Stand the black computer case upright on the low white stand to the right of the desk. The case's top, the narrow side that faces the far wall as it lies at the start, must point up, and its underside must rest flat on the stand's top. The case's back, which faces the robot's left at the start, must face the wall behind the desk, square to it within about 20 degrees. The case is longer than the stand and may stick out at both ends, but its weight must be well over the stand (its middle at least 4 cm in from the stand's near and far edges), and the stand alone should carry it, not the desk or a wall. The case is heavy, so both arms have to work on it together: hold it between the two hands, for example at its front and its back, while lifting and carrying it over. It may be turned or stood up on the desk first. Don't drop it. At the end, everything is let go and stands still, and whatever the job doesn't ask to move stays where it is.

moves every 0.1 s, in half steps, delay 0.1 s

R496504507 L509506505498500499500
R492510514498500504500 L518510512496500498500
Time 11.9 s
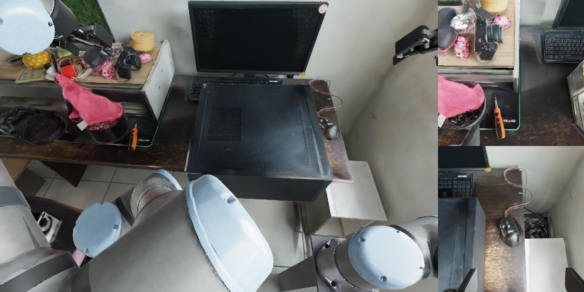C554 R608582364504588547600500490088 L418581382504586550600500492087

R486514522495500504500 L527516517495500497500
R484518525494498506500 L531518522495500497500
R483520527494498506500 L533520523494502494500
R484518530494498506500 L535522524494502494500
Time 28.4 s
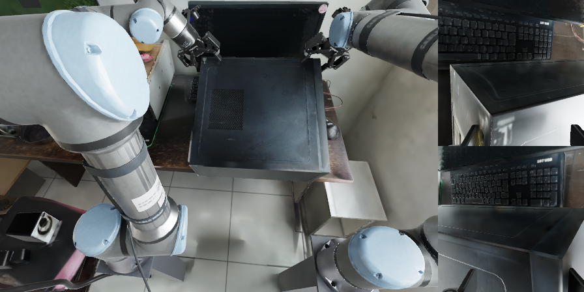C554 R573622422446583518584554503088 L490622429555583510583446484088

R493382521544498499500 L523386517542504494500
R491386516544498499500 L522390514542504494500
R490394510544498499500 L521398507541504493500
R487398507544498499500 L519402503541502493500
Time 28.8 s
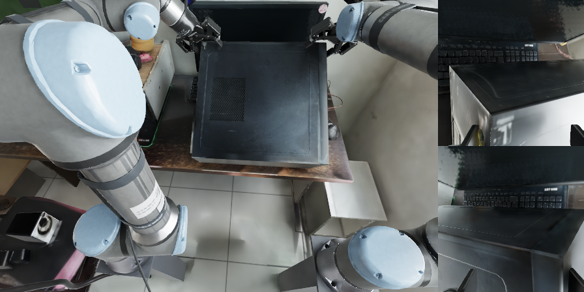C554 R574611424448580530585552510088 L491611431556580521582448476088

R486404504544498499500 L516408500542502494500
R484408500542498498500 L515412497542502494500
R484414500542498498500 L514418496542502494500
R483420498542496498500 L513422493542504494500
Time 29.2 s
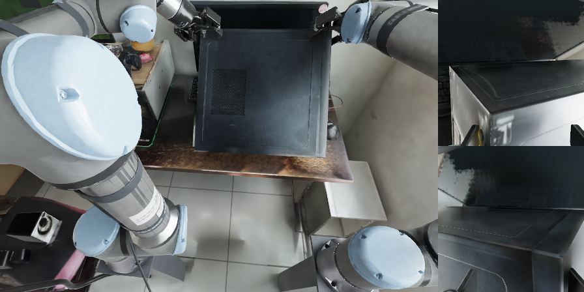C554 R575600425449574545586548519088 L491600432558573536581453466088

R483426498542496498500 L513428493542504494500
R484430496544496499500 L512432491542504494500
R483438493544496499500 L513440489542504494500
R484444491541496500500 L512446486542504494500
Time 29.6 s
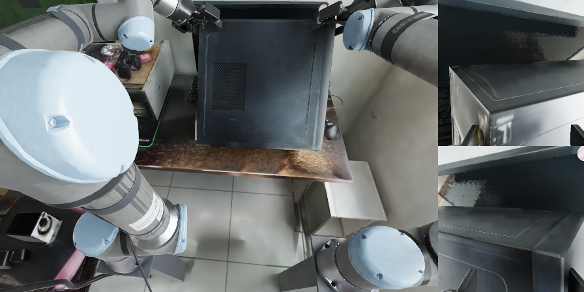C554 R575593425450566556587542527088 L491592432559566547581458458088

R483450489542496498500 L511452483541504493500
R483454486542496498500 L511458481541502493500
R481460476542496498500 L511464472540502494500
R482464467542496498500 L510468462541502495500
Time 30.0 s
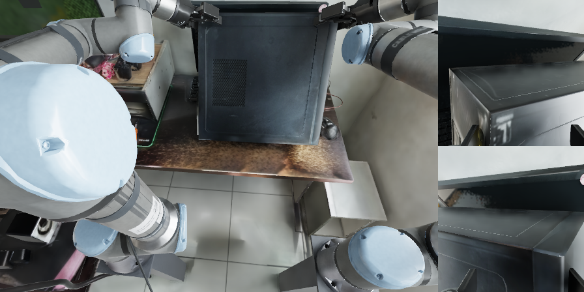C554 R574589424451557566587536533088 L491588431560556557580464452088

R481472469534496500500 L510474465532504495500
R482476463528496499500 L510478457527504497500
R481478460522496501500 L509482455523504496500
R481480455518496501500 L509484450518504496500
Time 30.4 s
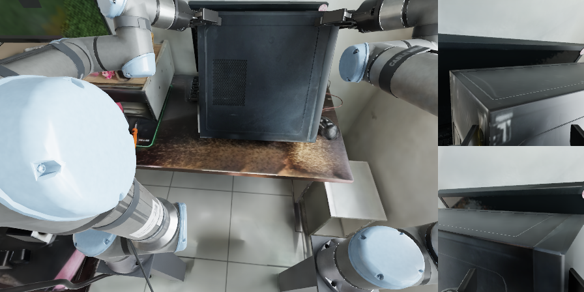C554 R574587420452548573587531537088 L491586428560548564580469448088

R481482451518496501500 L508484445518504496500
R482482458513496501500 L510486453514504496500
R482484458513496501500 L508486452513504498500
R481484455512496500500 L508488452511504497500
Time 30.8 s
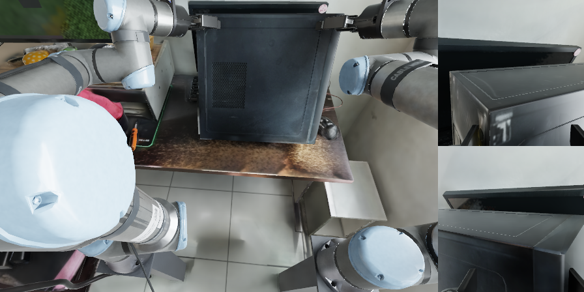C554 R574586416452545575588529539088 L491586423560544566580471447088

R482484454512496500500 L508488448511504497500
R482486449512496500500 L508488445511504497500
R482486454511496501500 L507490449510504499500
R483486452511496501500 L508490448510504499500
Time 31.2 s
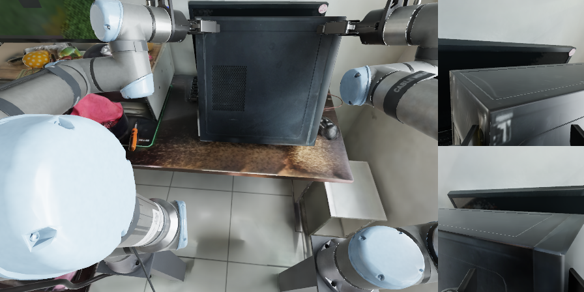C554 R573586411452542577588527540088 L490585418561541568579473446088

R483488452509496500500 L507492447508504498500
R482488449508496502500 L507492447508504498500
R483488447508496502500 L506492444508504498500
R483490452508496502500 L506492448507504499500
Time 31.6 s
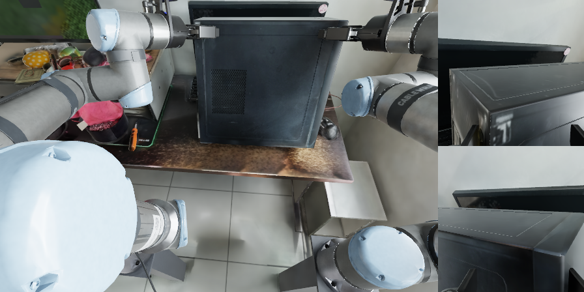C554 R573586405452540578588525541088 L490585412561539569579474445088

R483490452506496501500 L506494448505504498500
R483492452506496501500 L506494448505504498500
R484492450 L505496446
R483494447 L506496444
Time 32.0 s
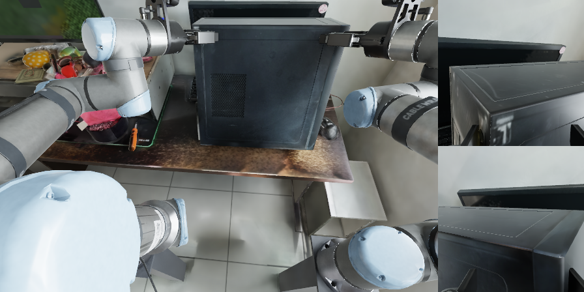C554 R572586400452538579588524541088 L489585407561538570579475444088

R484494455 L506496451
R484494455 L506498451
R485496453 L505500450
R486496451 L506500448
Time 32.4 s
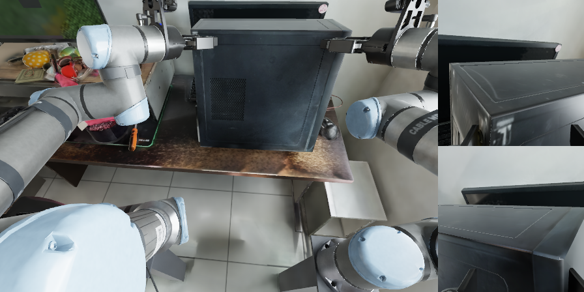C554 R572586394452538579588524542088 L489586402561537570579476444088

R485498448 L505502446
R485498460 L505500457
R486498458 L506502455
R486500458 L504502455
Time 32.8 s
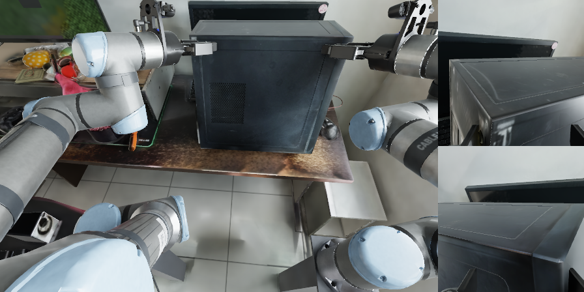C554 R571587390452538579588524542088 L488586397561537570579476444088

R487502454 L504504452
R487502457 L505504453
R487502454 L505504450
R488504455 L504506438
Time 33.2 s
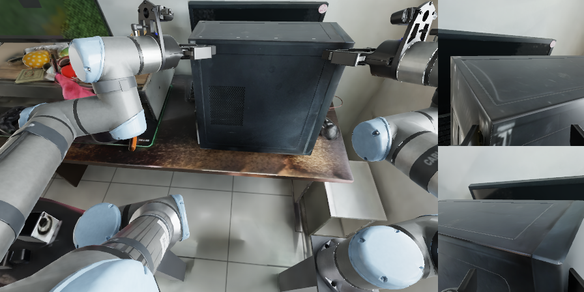C554 R571588384452537579587524542088 L488587393561537570579476444088

R488504452 L505508437
R487502457 L504504452
R485504448 L503506456
R485504448 L504506452
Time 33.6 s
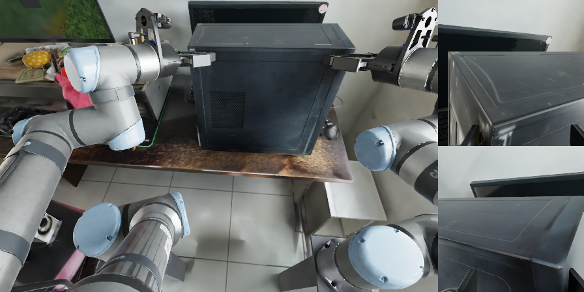C554 R570589380452538579588524542088 L487588388561537570579475444088

R488504455 L504506452
R487504457 L504508455
R488504459 L505506457
R489504462 L504506459
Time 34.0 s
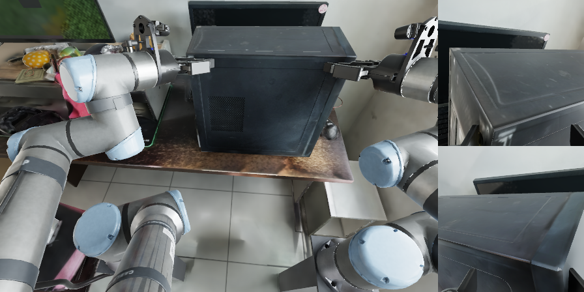C554 R570590376452538579588524542088 L487589383561537570579476444088

R490502469 L506504469
R488502464 L505504471
R488502468 L503504474
R489500471 L505504475
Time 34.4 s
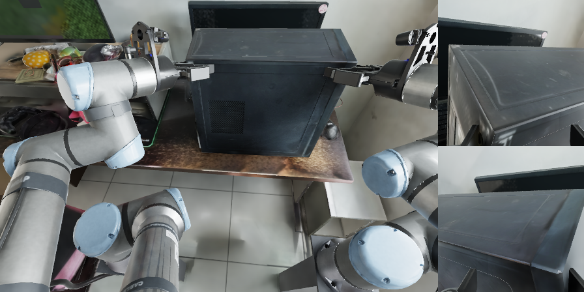C554 R570591372452538579588524542088 L487590379561537570579476444088

R490500476 L505502478
R491500479 L505502478
R493498480 L504502480503502499500
R492498482 L505500482
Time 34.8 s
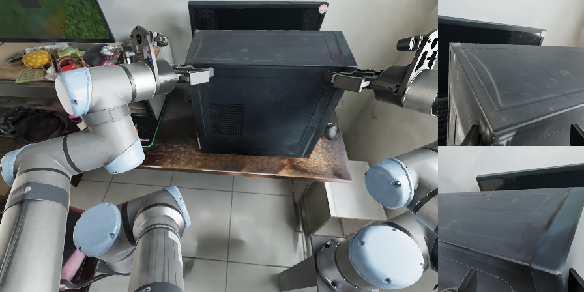C554 R570592370452538579588524542088 L486591378561537570579476444088

R494498485502500501500 L502500483
R496498486 L501502485502500501500
R497498489 L501502489
R499498490 L499502490
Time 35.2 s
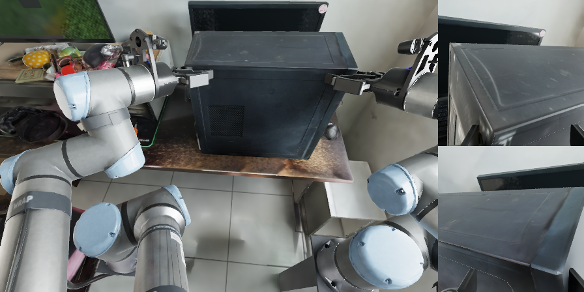C554 R569592368452537579588524542088 L486591376561537570579476444088

R500498491497500501500 L498502492498500499500
R502498492 L495500493
R504498493 L494500494496500500500
R506496494 L491498495
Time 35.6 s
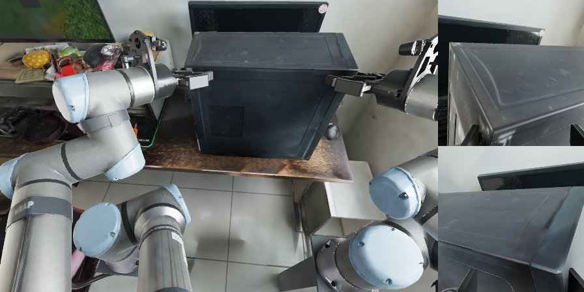C554 R569592367452538579588524542088 L486592375561537570579476444088

R507494495 L493496496
R506492494497502501500 L493494496
R506490494 L494494494
R506490494 L494494494
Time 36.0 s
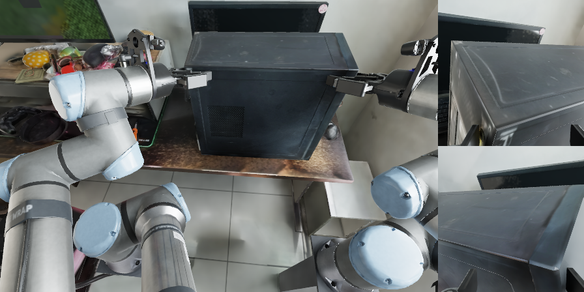C554 R570592367452538579588525541088 L485591374561538569579475444088

R506490494 L494494494497498501500
R506490494 L494494494
R506490494497500501500 L492494493
R505490491 L492494493
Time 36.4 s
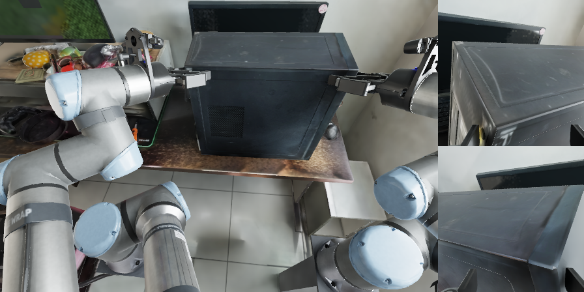C554 R571591366452539579588525541088 L485590374561539569579475444088

R504490493 L492494493
R503492495 L496494495
R502492496 L496494498
R502492496 L498494499
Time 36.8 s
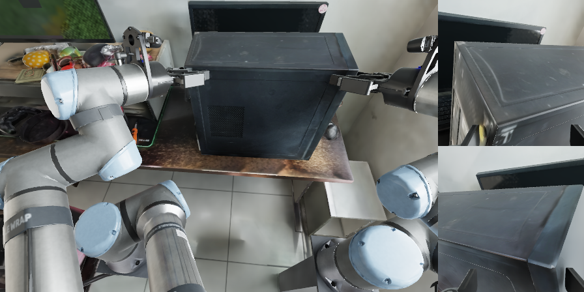C554 R571591365452540578588526541088 L484590373561539569579475445088

R501490498 L498494499
R500500500 L500500500
hold
hold
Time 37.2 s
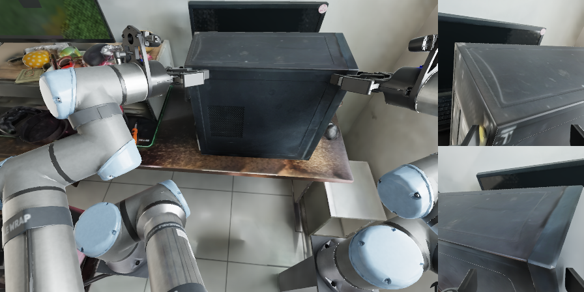C554 R571590365452540578588526541088 L484589373561539569579475445088

hold
hold
hold
hold
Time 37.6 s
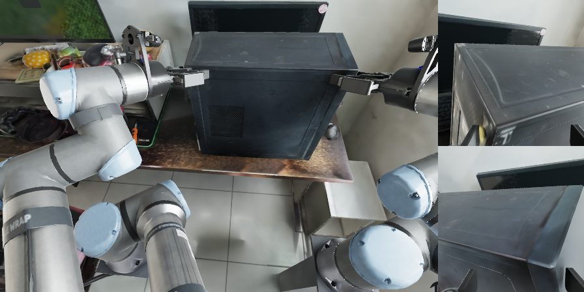C554 R571591365452540578588526541088 L484589373560539569580475445088

hold
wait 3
R504476500 L498486499
R506452501 L497474496
R507428504495490493500 L496460495493492492500
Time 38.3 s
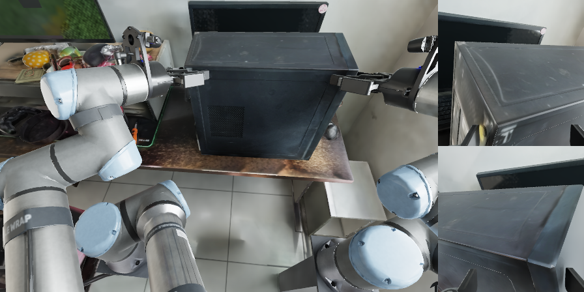C554 R571590365452540578588526541088 L484589373561539569580474445088

R508412507489480487500 L495450493488484484500
R505412512484470480500 L496448491479474475500
R503416515481462476500 L498450492474466468500
R500422521479458472500 L499452493472462464500
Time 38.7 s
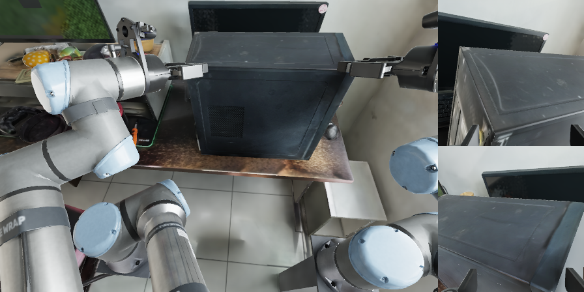C554 R572580366448547572585522547088 L483584372558540571581465453088

R498428524479456472500 L502452492471460461500
R495434529477454471500 L504454493471460461500
R493440533477454471500 L504456493469458460500
R490450535479456472500 L506460494472462464500
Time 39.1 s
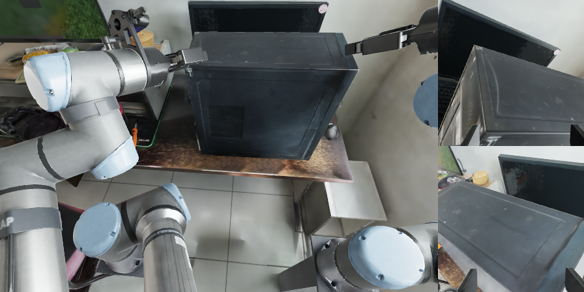C554 R572572370443560557578517560088 L483579371552540575581448472088

R490458535480458473500 L506464494474464465500
R488466534483464477500 L507468495478468470500
R488472534485466478500 L507472495479470472500
R487476536484468480500 L509474496480472473500
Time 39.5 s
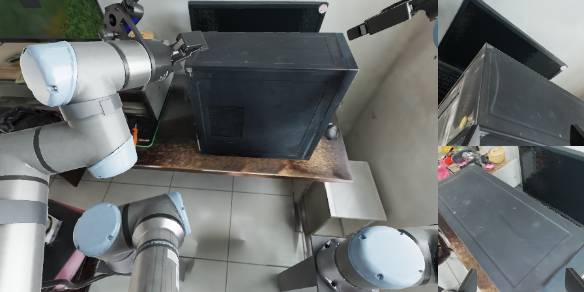C554 R570567374442570542569514571088 L484575371547542578575435490088

R484478537484468480500 L509476496480472473500
R485482540484468480500 L510476494480474473500
R482486540484470480500 L512478495480474473500
R481488542486470481500 L512478495482474474500
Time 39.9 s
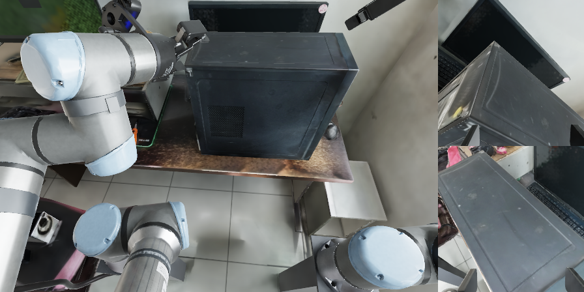C554 R568564378444577529560514579088 L485573370542544579568427504088

R485492535488476484500 L511482497484478480500
R483494534488476484500 L511484497486478481500
R482496536488476484500 L513484498484478480500
R480496537486474483500 L515484497485478478500
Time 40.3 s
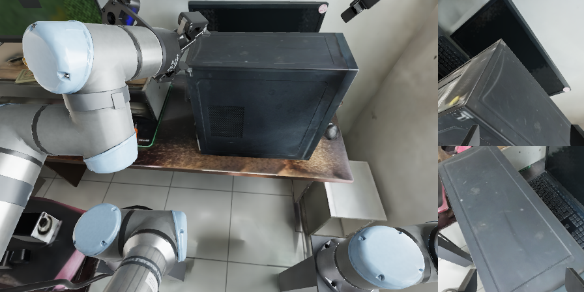C554 R567564382446582520553514583088 L486572370539546580561422515088

R483496532490478485500 L514486499486480481500
R480498532488476484500 L519488499486480481500
R478500531488476484500 L522488501486480481500
R473502533487474482500 L525488500485478478500
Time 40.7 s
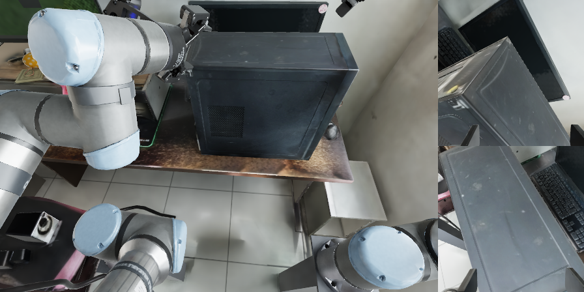C554 R564563386450586511546516587088 L488570369536548580553419525088

R477502529490478485500 L522490501486480481500
R473506528490476485500 L527490501486480481500
R471506528490476485500 L529492502486480481500
R468508528488474484500 L532492504484478480500
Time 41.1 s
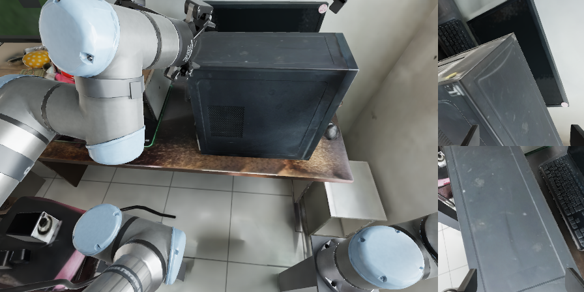C554 R561564390456590501537517591088 L491570370533551580542417536088

R470508525490478485500 L530494503486480481500
R469510524488478484500 L534496505486480481500
R467512523488478484500 L537496504486480481500
R465512522488476484500 L540498506486480481500
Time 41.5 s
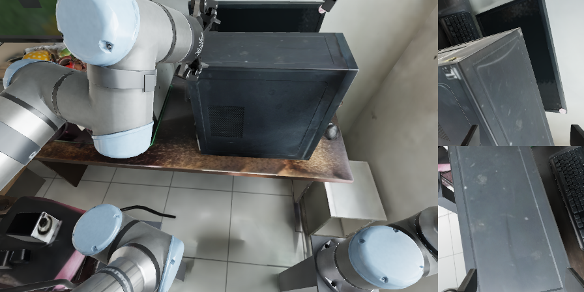C554 R557565393462592493529520594088 L495569370530554579532416545088

R465514522488476484500 L540498506486480481500
R463514521488476484500 L542498507486480481500
R463516518490478485500 L544500508486480481500
R461518517490478485500 L545500509486480481500
